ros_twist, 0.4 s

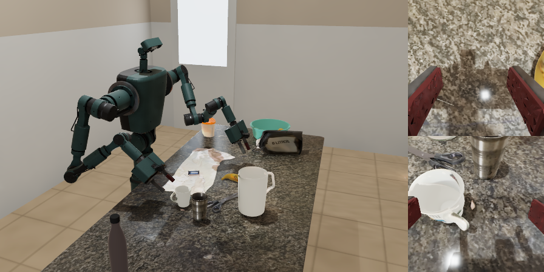R 323 -416 118, 78 0 -62, -1 -100 -2, 86. L 550 59 127, 50 -7 -86, -17 -99 -2, 48. Camera 948 -1679 847, -32 88 -34, 94 34 0

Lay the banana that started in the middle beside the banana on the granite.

right_twist: {linear: {x: 0.000, y: 0.000, z: 0.000}, angular: {x: 0.00, y: 0.00, z: 0.00}}
right_gripper: {position: 0.086}
left_twist: {linear: {x: 0.008, y: 0.278, z: 0.090}, angular: {x: -0.12, y: 0.01, z: 0.79}}
left_gripper: {position: 0.048}
